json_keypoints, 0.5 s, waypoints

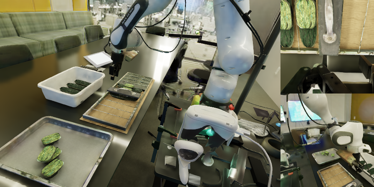R 577 -81 160, 10 1 -100, -12 99 0, 59. Camera 123 716 586, 28 -82 -50, -92 -38 12
{"arm": {"points": [566.0, -82.9, 279.9, 582.3, -120.3, 160.4, 572.5, -42.3, 160.5]}}

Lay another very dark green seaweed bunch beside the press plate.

{"arm": {"points": [748.4, 10.1, 251.3, 776.5, -26.7, 134.0, 770.0, 50.6, 133.9]}}
